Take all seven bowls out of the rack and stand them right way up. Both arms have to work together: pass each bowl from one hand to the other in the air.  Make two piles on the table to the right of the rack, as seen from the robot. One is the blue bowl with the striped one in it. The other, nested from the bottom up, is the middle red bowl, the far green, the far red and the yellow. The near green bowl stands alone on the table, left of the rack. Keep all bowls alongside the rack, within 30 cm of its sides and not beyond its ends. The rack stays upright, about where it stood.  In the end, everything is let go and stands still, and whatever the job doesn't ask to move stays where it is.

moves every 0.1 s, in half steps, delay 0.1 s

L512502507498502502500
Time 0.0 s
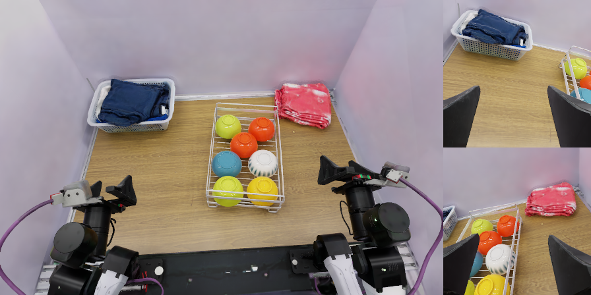C557 R581637334502488599596530502086 L430648326492495600597477507086

L521506515496504504500
L545512532490510506500
L546514546488504509500
L534506544492498510500
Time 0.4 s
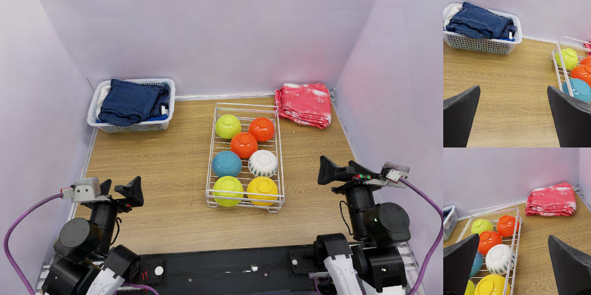C557 R581637334502488599596530502086 L436650328501500600598478499086

L544502546494504508500
L550494546498506506500
L562494551496510506500
L554490541498510504500
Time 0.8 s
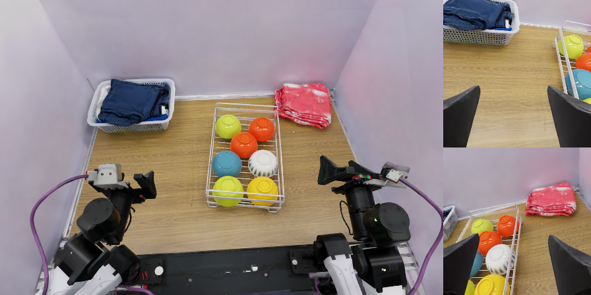C557 R581637334502488599596530502086 L444655336503510599599485498086

L558486541500512502500
L560474543502514498500
L574470551500518498500
L566464543502518498500
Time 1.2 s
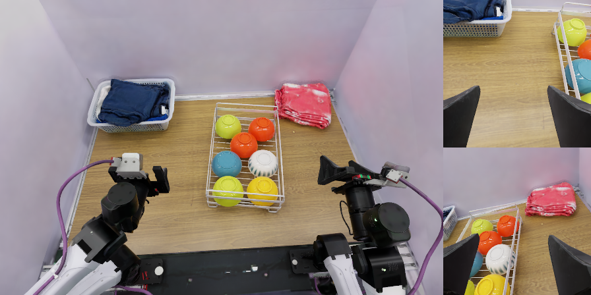C557 R581637334502488599596530502086 L452661342507519598600492495086

L570458543504520496500
L574454543504520494500
L584452552502522494500
L572448545506518492500
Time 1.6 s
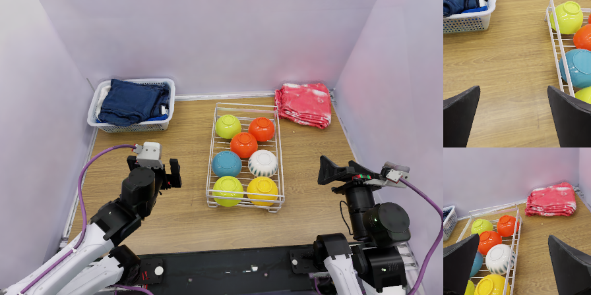C557 R581637334502488599596530502086 L461665348513528595599496488086

L574462547502520496500
L576468546500520498500
L586456554502522496500
L574456547504520494500
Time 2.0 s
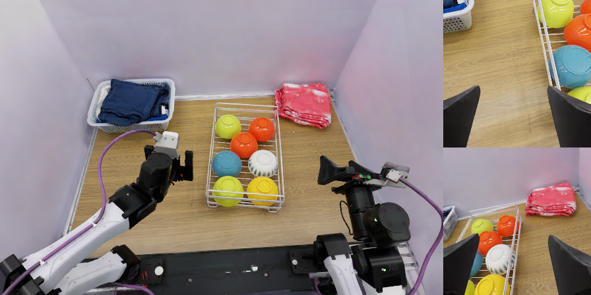C557 R581637334502488599596530502086 L470668355518536591598499481086

L574464545502520496483
L576466548500520498483
L587466558498522500487
L572470545500520498500
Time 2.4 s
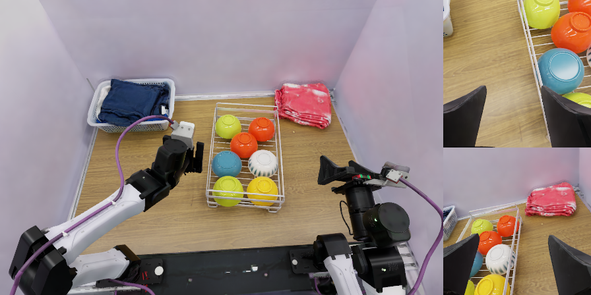C557 R581637334502488599596530502086 L480669362524542588596500474069

L570478541498520500500
L572480541496520502500
L586480552494522504500
L572482541496520504500
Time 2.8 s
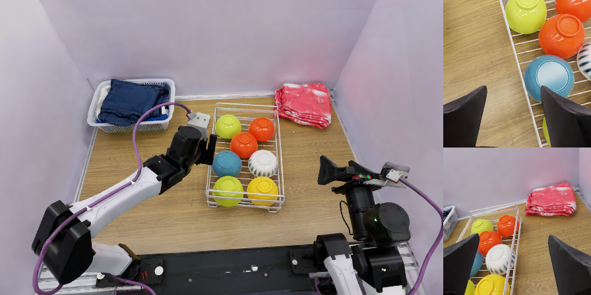C557 R581637334502488599596530502086 L492671371530548582594501465068

L568490535492520504500
L568492537492522506500
L580490550490524506500
L566490539492520504500
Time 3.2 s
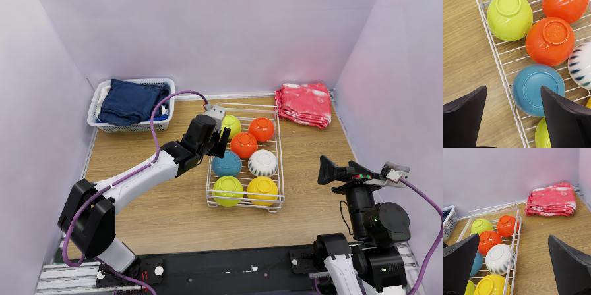C557 R581637334502488599596530502086 L500674376534554577591502459068

L562500535490520506500
L562500535490520506500
L574500547490522506500
L560500537492520506500
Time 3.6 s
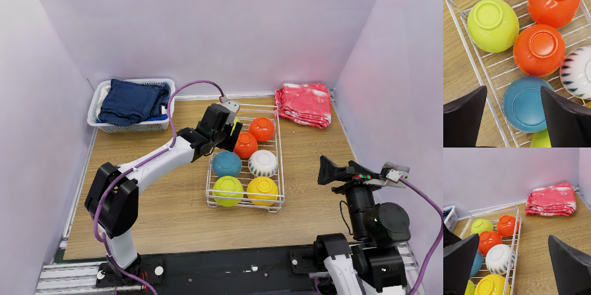C557 R581637334502488599596530502086 L510678383537560571588502452068

L551506528490520506500
L543504522490518506500
L547494526492518504500
L543496524494516502500
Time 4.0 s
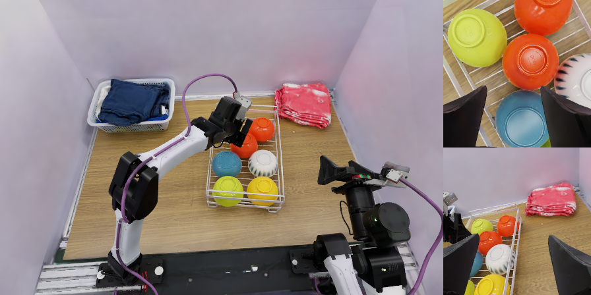C557 R581637334502488599596530502086 L518682389540566564584502445068

L533498516494514504500
L528494511496512502500
L524488511498510500500
L522486511498510500500
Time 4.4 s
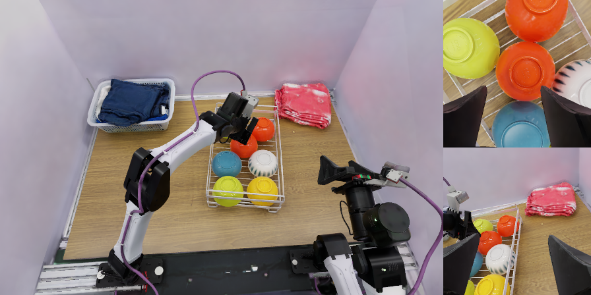C557 R581637334502488599596530502086 L522686392541570558581502441068

L520484511498510500500
L522486511500510498500
L520488509500510498500
L516486507500508498500
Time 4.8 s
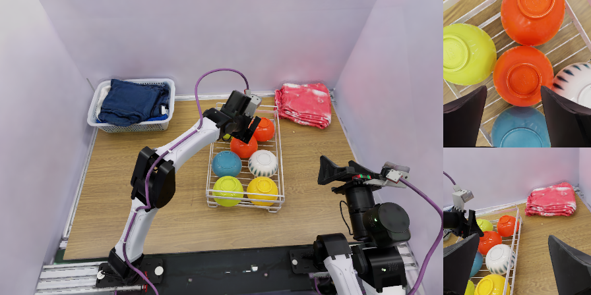C557 R581637334502488599596530502086 L524687393541572556580502440068

L514480507502506498500
L512476505502506496500
L510474502504504496500
L510472504504504496500
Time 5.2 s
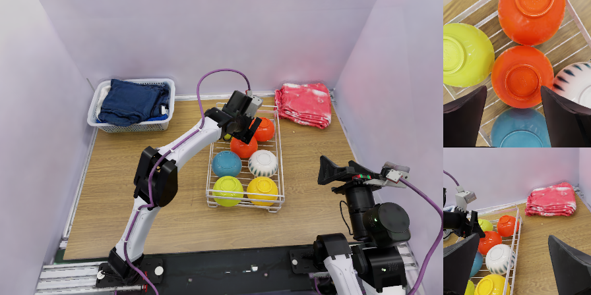C557 R581637334502488599596530502086 L525688393541573555579502439068

L510472506504504494500
L508476506504504494500
L506486502
L502494500
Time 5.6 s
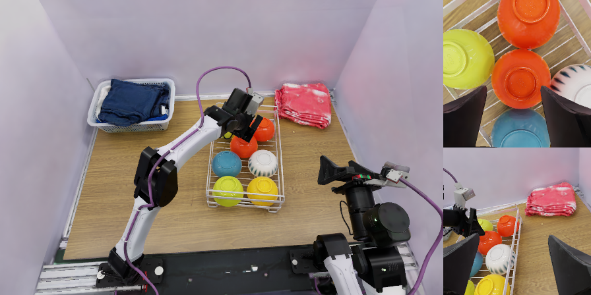C557 R581637334502488599596530502086 L526685394543572555578501438068

L502494502
L502494502
L500494502
L500494504
L500494504
L500494504
L500494502
L500494502
L500496502
L500496502
L500496502
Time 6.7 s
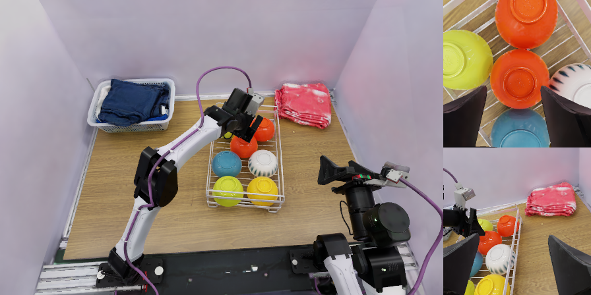C557 R581637334502488599596530502086 L526685394544572554578501437068

L500496502
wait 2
L502502498
L504508498
L506520496
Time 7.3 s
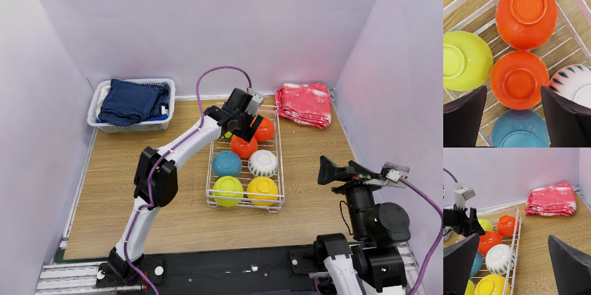C557 R581637334502488599596530502086 L527685394544571555578501437068

L508530492
L506536490
L503540488
L502536490
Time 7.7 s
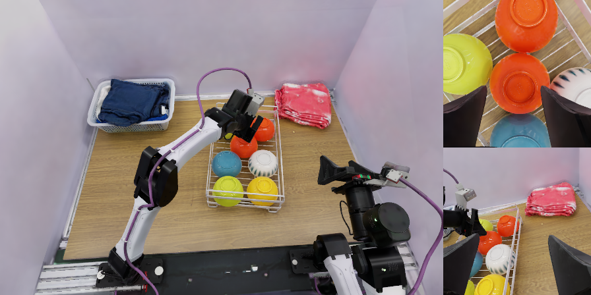C557 R581637334502488599596530502086 L527687395545570556578501437068

L503536488
L503534488
L503528488
L503528488
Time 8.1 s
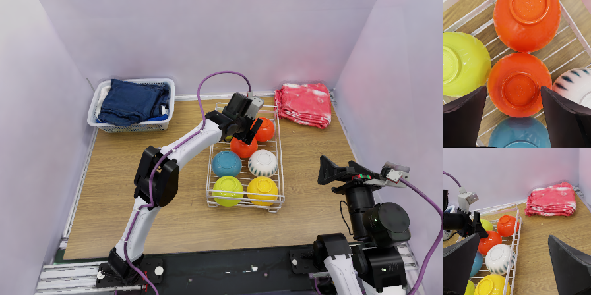C557 R581637334502488599596530502086 L527690395545570556578501437068

L503528488
L501528488
L501522486
L501520486
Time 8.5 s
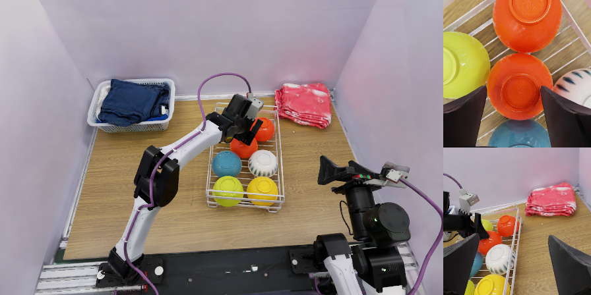C557 R581637334502488599596530502086 L527691395545570556578501437068

L501520486496498504500
L499520486496498504500
L499520486496498504500
L499518486496498504500
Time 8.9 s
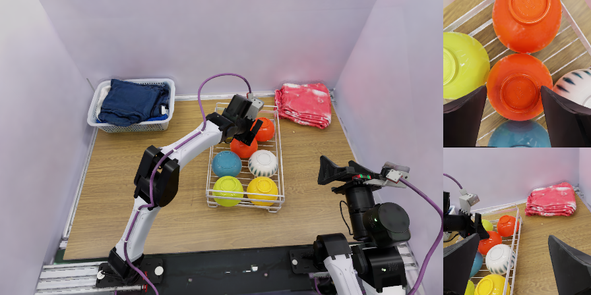C557 R581637334502488599596530502086 L528692395545570556577501437068

L500508490
L498502496
hold
L496500500
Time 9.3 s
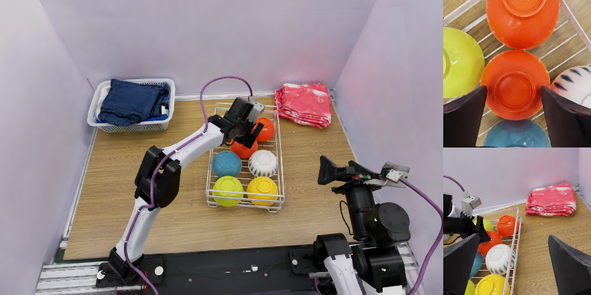C557 R581637334502488599596530502086 L528694393544571555577501437068

hold
hold
hold
hold
R496502502498498502500 L498500498500500502460
